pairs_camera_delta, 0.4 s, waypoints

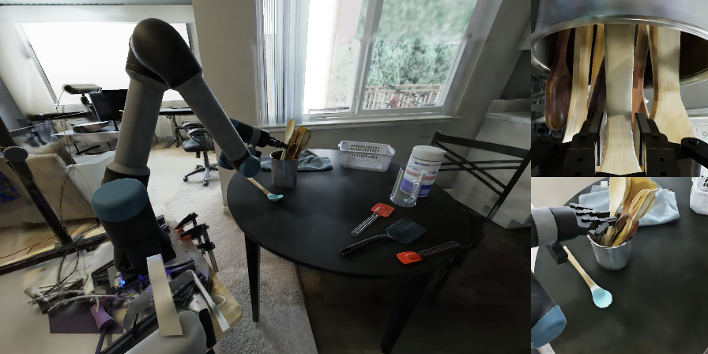R 84 -149 908, 81 15 57, -50 -35 79, 22. Camera 496, -3 -89 -46

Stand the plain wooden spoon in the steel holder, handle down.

position x=-1 y=-1 z=-1 rotation rx=+0.0 ry=-0.1 rz=+0.0 grip=+33
